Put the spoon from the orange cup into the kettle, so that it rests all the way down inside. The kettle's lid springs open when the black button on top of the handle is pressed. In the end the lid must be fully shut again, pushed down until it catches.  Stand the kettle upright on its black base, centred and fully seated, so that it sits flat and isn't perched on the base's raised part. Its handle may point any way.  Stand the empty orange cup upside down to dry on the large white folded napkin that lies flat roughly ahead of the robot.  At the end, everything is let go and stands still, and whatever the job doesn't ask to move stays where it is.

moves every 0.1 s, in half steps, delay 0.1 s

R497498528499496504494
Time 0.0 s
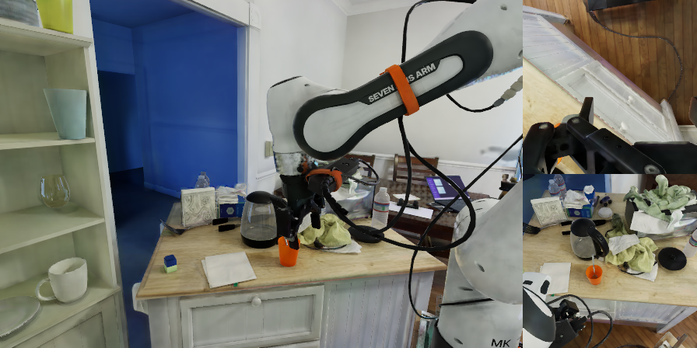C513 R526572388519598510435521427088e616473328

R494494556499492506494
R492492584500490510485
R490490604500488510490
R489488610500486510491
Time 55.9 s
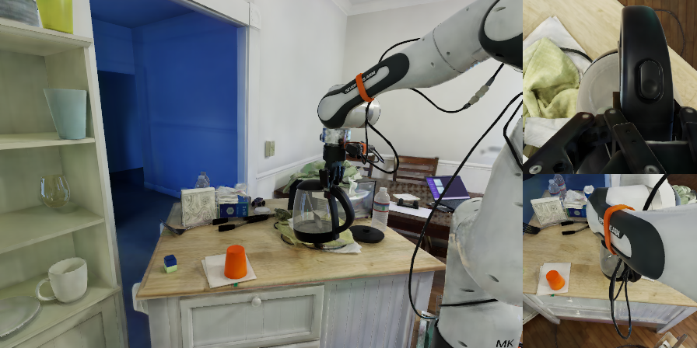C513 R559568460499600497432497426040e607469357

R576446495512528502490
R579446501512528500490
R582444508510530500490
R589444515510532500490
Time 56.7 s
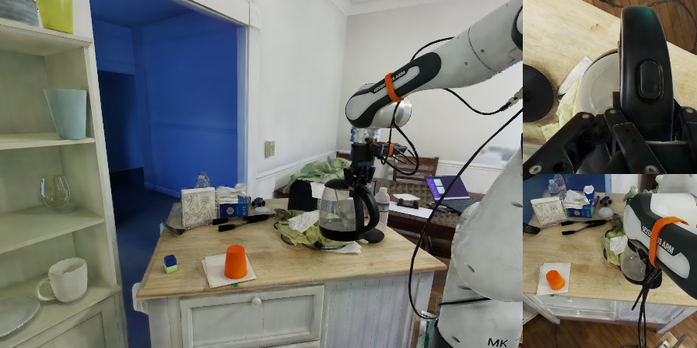C513 R581567461497600499416497446040e615470349

R553448511509520497490
R547448510509516497490
R537448508509512497490
R533448510508512499490
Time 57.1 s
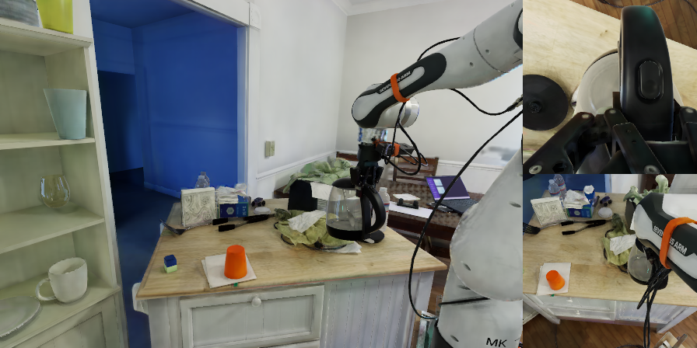C513 R586567461498600500413498451040e615470348

R533448510508512499490
R535448510508512499490
R539448511508514499490
R537448510509512497490
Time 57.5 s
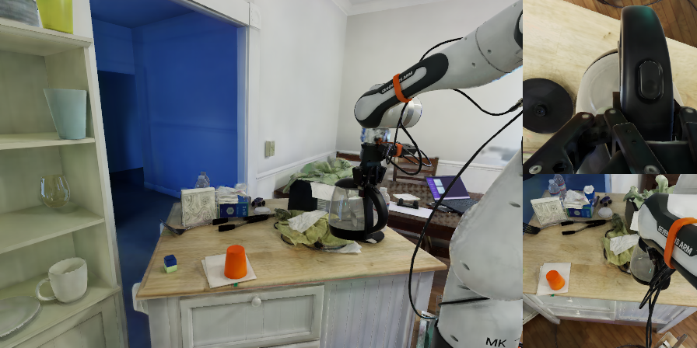C513 R588567461497600500412497453040e616470348

R531448509509510497490
R525446510509508497490
R521446510509508497490
R519446509509508497490
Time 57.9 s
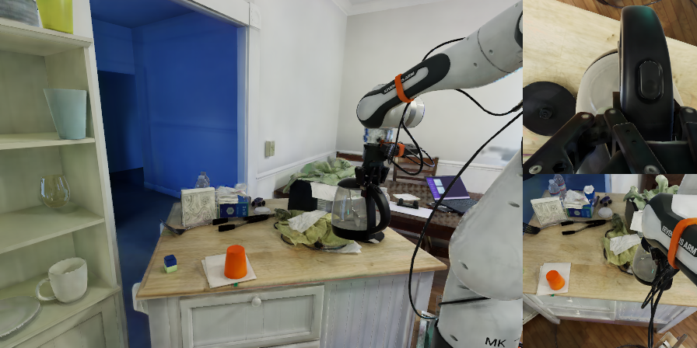C513 R590567462498600500411498454040e616470347

R519446509509508497490
R519446509509506497490
R517450507506506499490
R511460504
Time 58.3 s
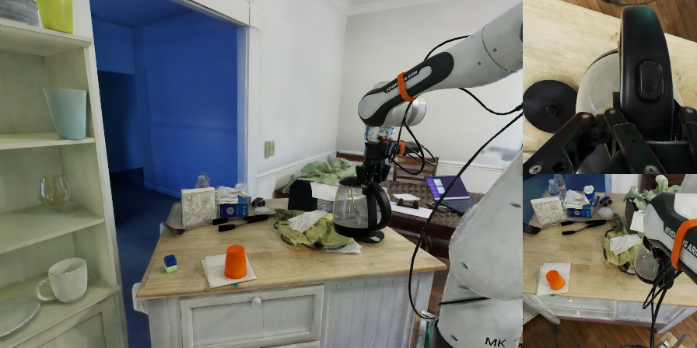C513 R592563462498600502410499456040e617470346

R506478501
R500494502
R496506501
R495510503
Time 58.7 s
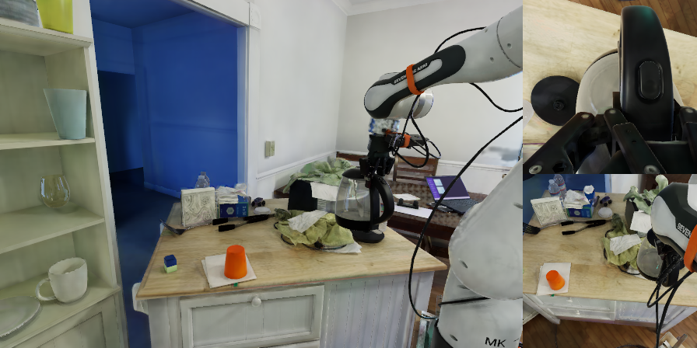C513 R593559462497600504409499458040e619471344

R497510504
R499510504
R501508504
R501504504
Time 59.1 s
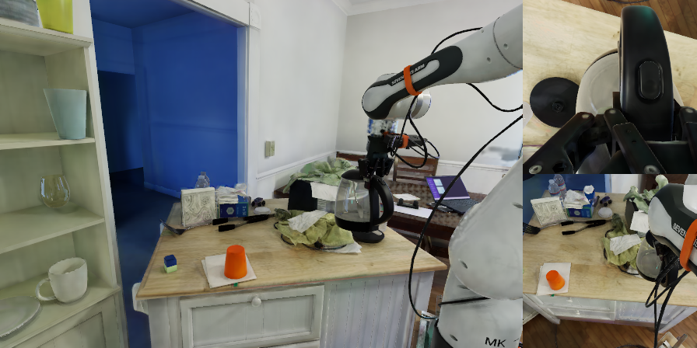C513 R592560462499600503410500457040e619471345

R499500506
R499498506
R499496506
R499496506
R499498504
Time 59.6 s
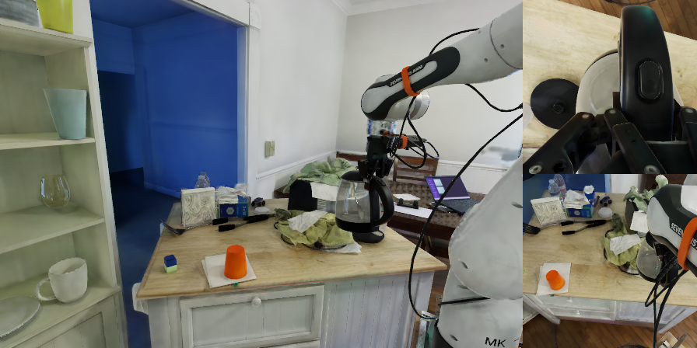C513 R592560462499600503409500458040e618471345

hold
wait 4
R518504501
R538508502502500502490
R566512505504500503490
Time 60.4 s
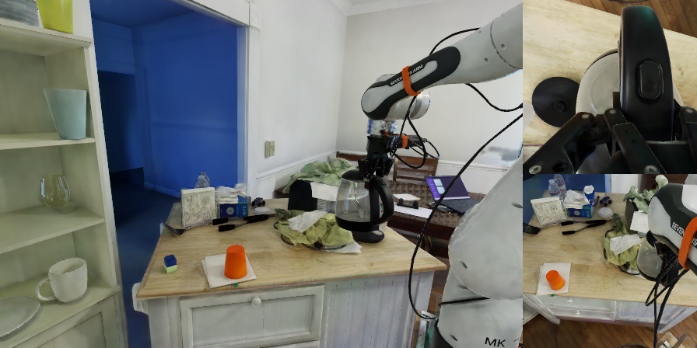C513 R594560463499600503409500458040e618471345

R588516505506500503490
R579516503506498503490
R580520508506498501490
R577524511508496501490
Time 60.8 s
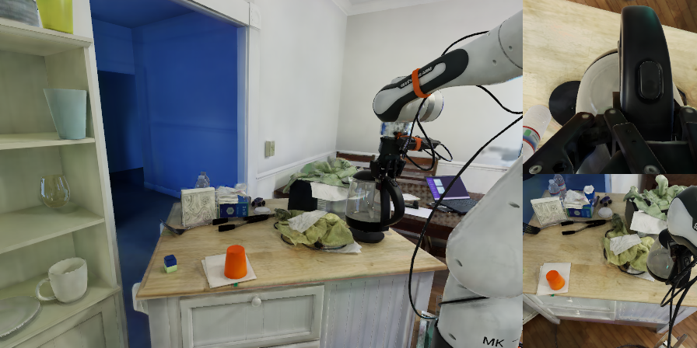C513 R606561465497600505408499461040e619471344

R557522510506496501490
R559530522506496499490
R559536536506498499490
R554544554506498499490
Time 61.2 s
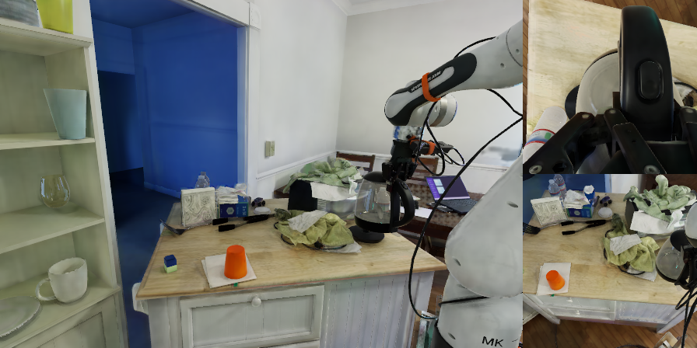C513 R615564468496599509408499462040e620471346

R547548567506500501490
R528544576
R515536580
R507522564
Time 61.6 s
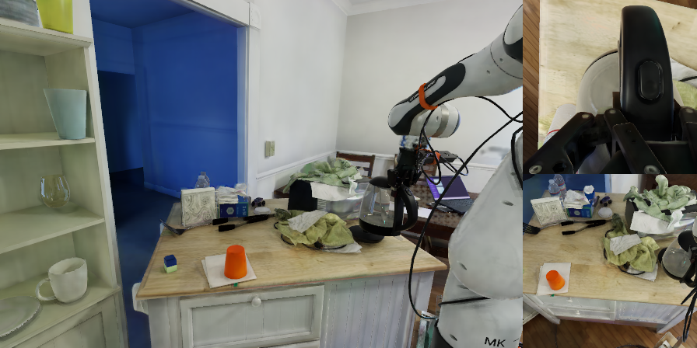C513 R621571476493599512407498464040e615470354

R500518559501496494490
R497514552501496494490
R496512546
R500508535
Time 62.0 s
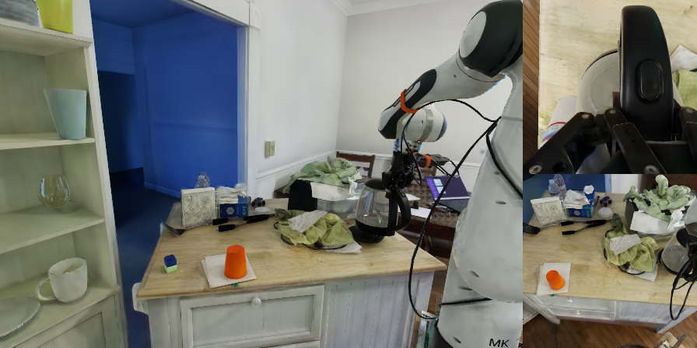C513 R620574482494599512407499463040e607470362

R503504531
R503502527
R502500525
R502500525
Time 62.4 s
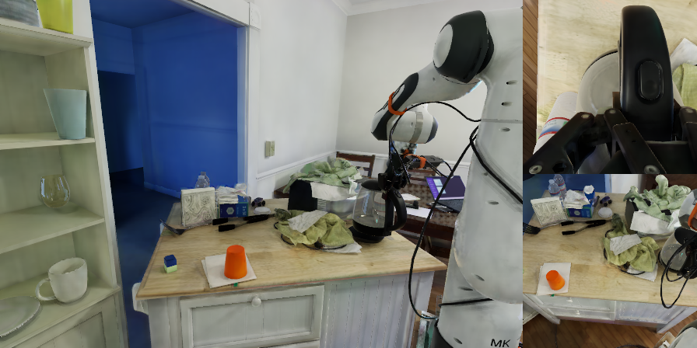C513 R619576486495599512407499463040e600470368

R503498519
R503498519502498498490
R503500519
R504498515
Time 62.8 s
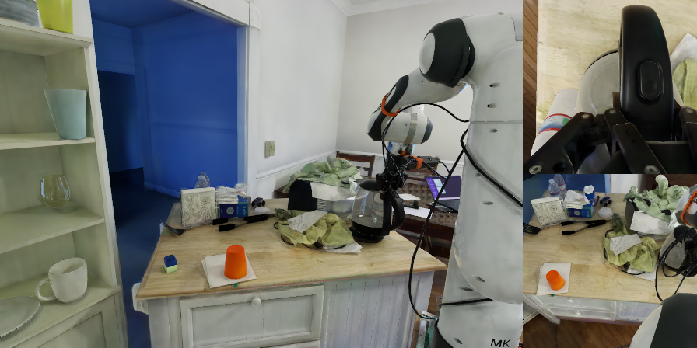C513 R618577489495599512407500463040e596471371

R506496511
R509494508
R507492505
R507490505
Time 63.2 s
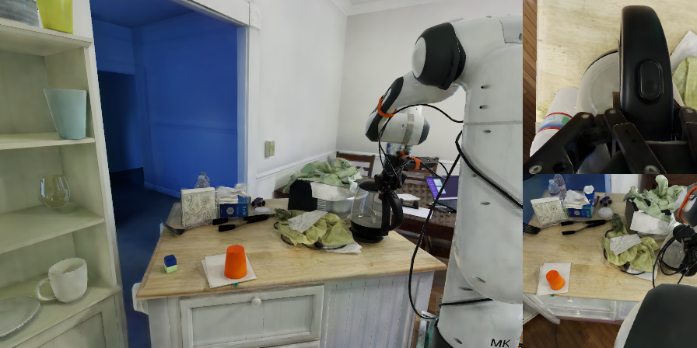C513 R618578490496599512407500463040e594471372

R508492503
R504494503
hold
R496500499
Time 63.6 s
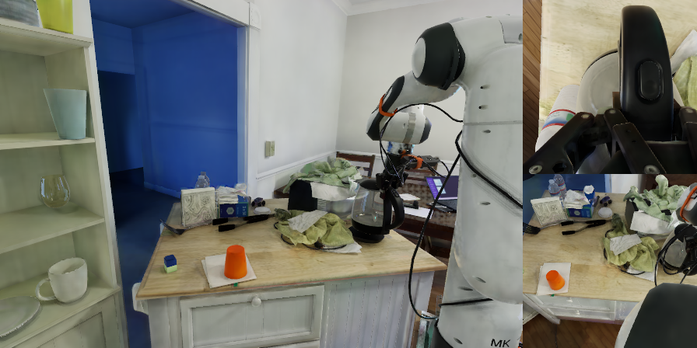C513 R619577490496599513407501462040e594471372

R494500499
R496500497
hold
hold
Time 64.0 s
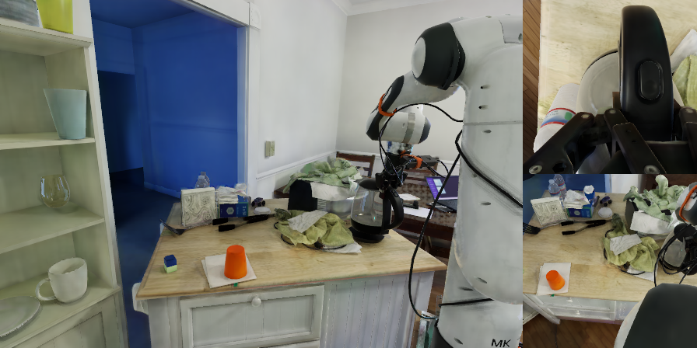C513 R619577490496599513408501462040e594471372

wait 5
R497502504
R496504510
R496504511
R497506518
R498506522
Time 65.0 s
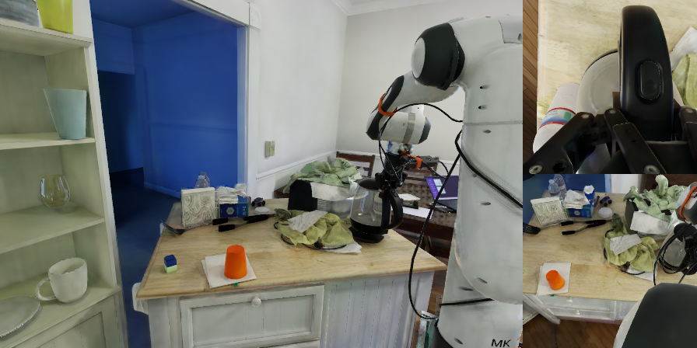C513 R618577491494599513407499463040e593472373

R500506522
R502508523
R505510521
R506510515
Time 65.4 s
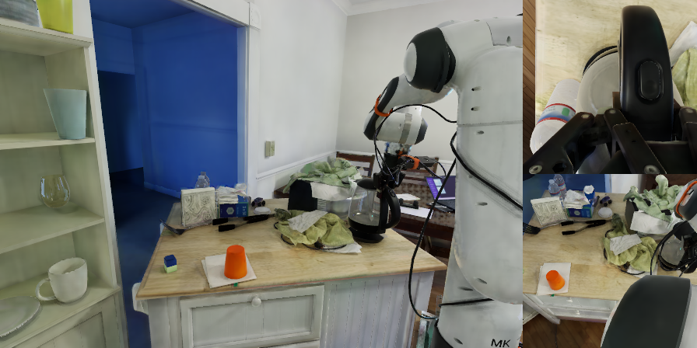C513 R617577493494599514407500463040e591472375

R506510511
R507514509
R507516507
R507520507
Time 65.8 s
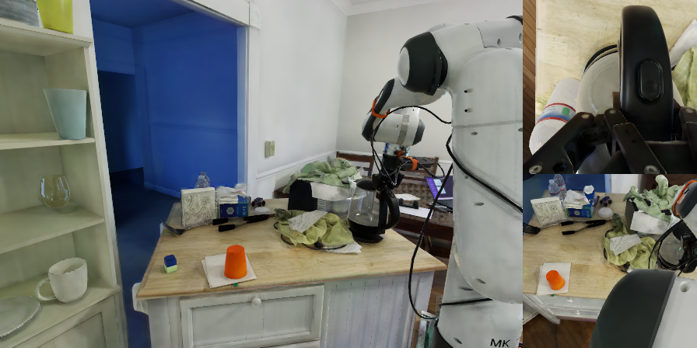C513 R617579493495599514407500462040e589473376

R507522507
R507524507
R507524507
R507524507
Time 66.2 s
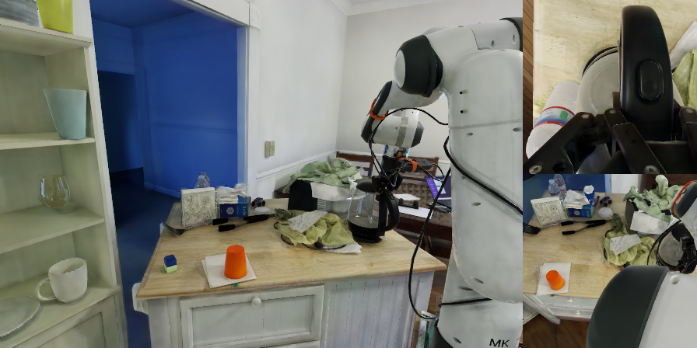C513 R617580493494599513407500462040e588474377

R509522510
R509520510
R509518510
R509516508
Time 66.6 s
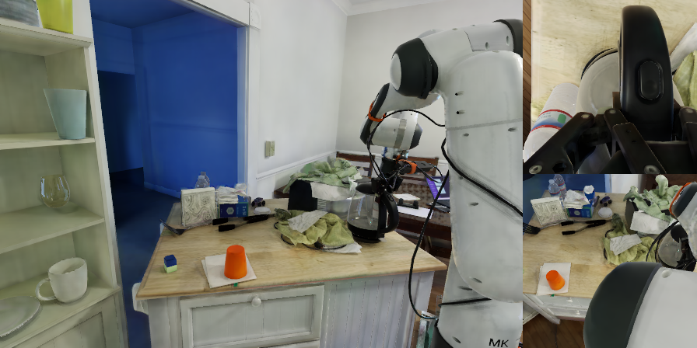C513 R617582493495599512407500462040e587474379

R509514508
R509512508
R509512508
R509510508
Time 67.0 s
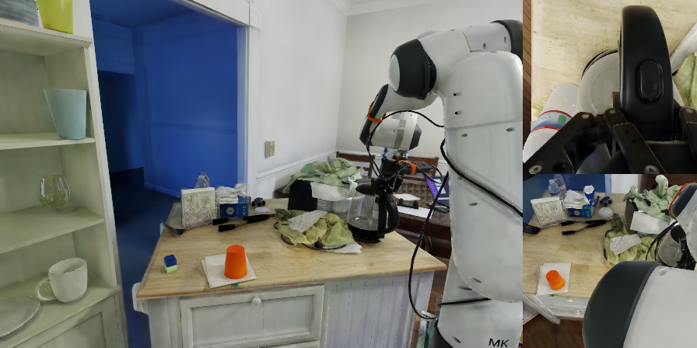C513 R617583494495599512407500462040e586475379

R507510505
R505506505
R502504502
hold
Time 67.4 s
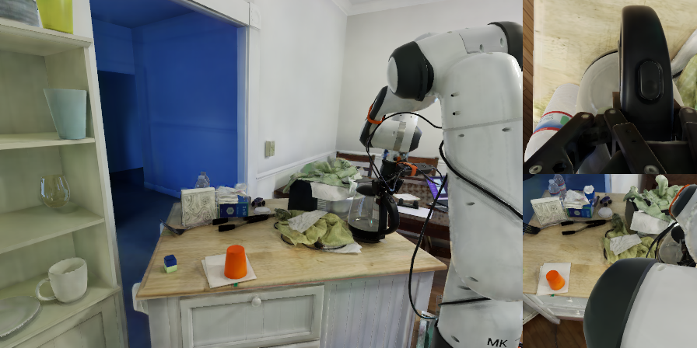C513 R618584494495599513407501462040e586475380

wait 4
R500500498
R500502498
R500504498
R500504500
R500506500
R500508498
R500508498
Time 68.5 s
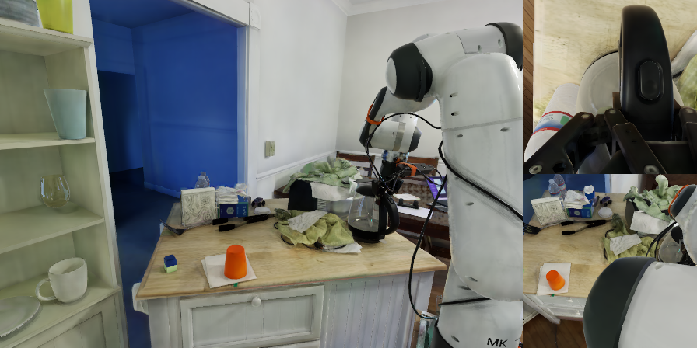C513 R618584495495599513407501462040e586475381

R500510498
R500510498
R500508498
R498508498
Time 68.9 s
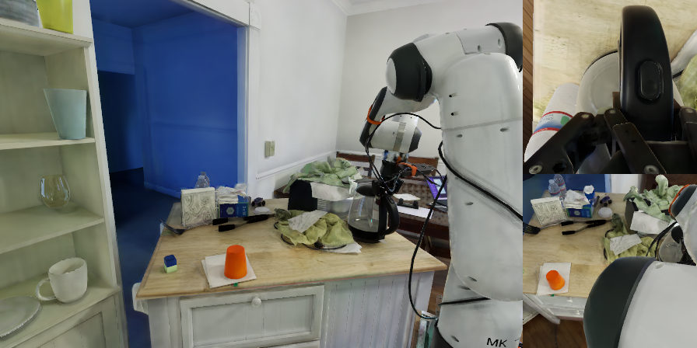C513 R618584495495599513407500462040e586475381

R498508498
R498508498
R498508498
R500508498
R500508498
R500508498
R498508498
R498508498
R500508498
R500508498
R500504498
R500502498
R500502498500500500518
R500502498500500500518
R498502498500500500518
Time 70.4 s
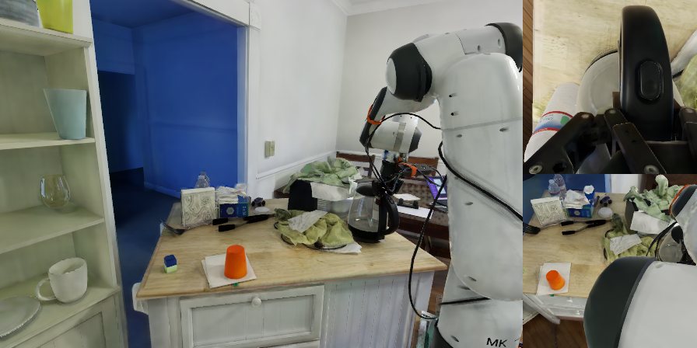C513 R618585495495599513407500462046e586475381

R499502496498500500512
R501502492
R503502492
R503500492
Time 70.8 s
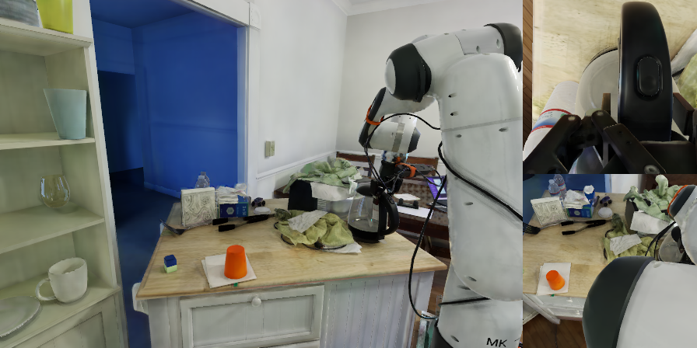C513 R618585495495599514408501462058e585475381

R503500492
R503500492
R503500492
R501500492
R501498494
R504472490
R504444487
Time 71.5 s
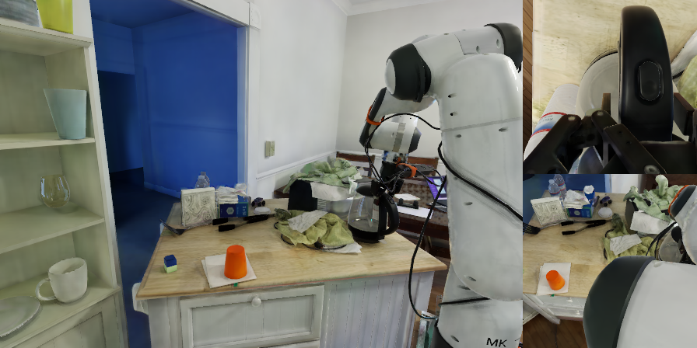C513 R618585494495599513407500462058e586475380

R503418482
R495400479
R494388466507500509500
R495384459510500512500
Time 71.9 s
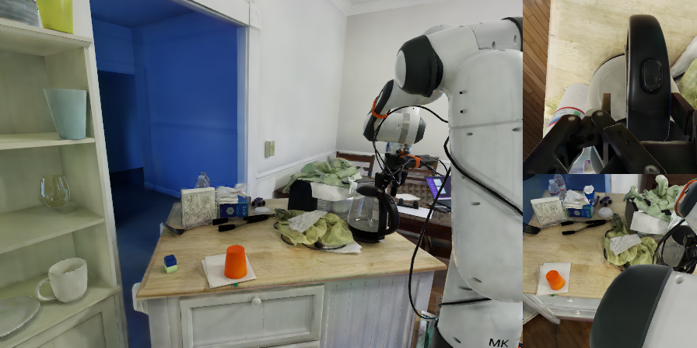C513 R622574493499599511408504462058e593473374

R497382447514500515500
R492380440517500519500
R482414450515498519500
R474448465511498516500
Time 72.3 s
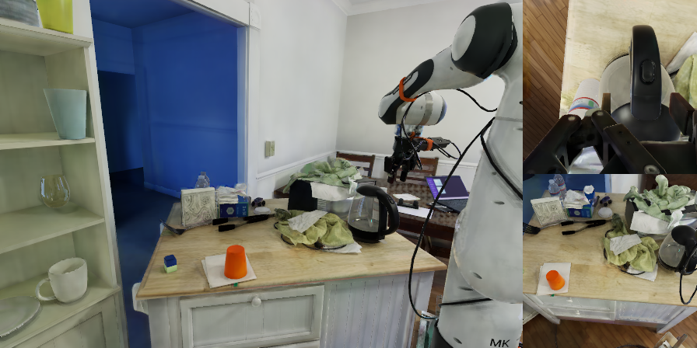C513 R626557487497599516407504463058e609470361

R469480478508498512500
R470500487503498507500
R473506493
R478506496
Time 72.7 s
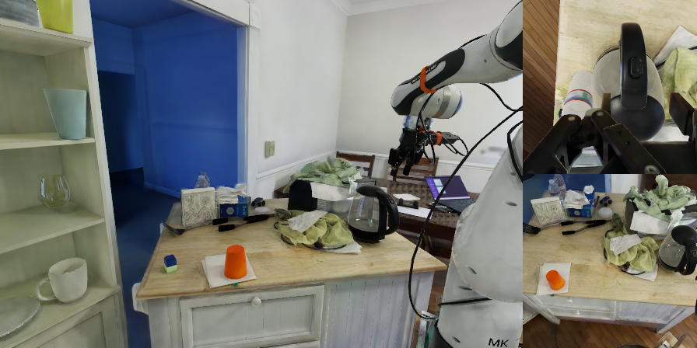C513 R624554484492598518407500462058e617470354

R484502499
R492500501
hold
hold
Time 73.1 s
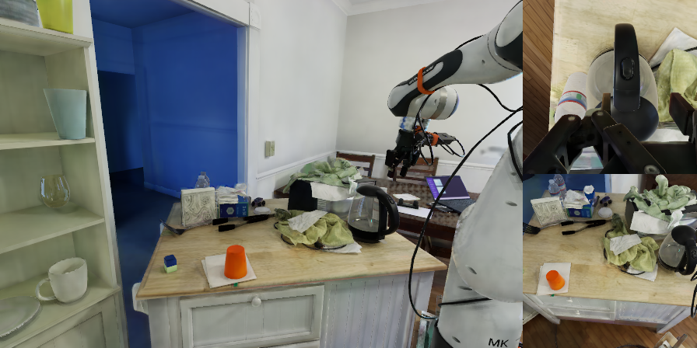C513 R622555484493598518407500462058e617470354

hold
hold
hold
hold
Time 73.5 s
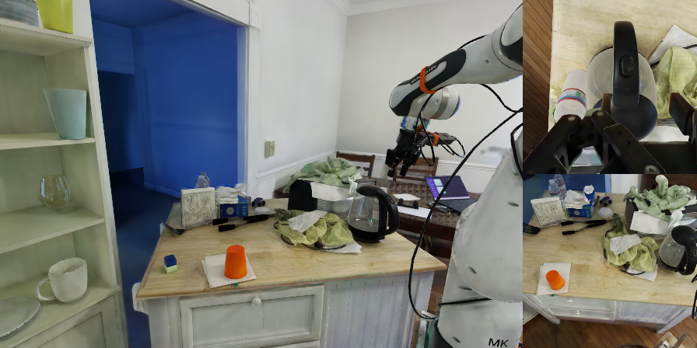C513 R622554484491598519407499462058e618471353

hold
hold
hold
hold
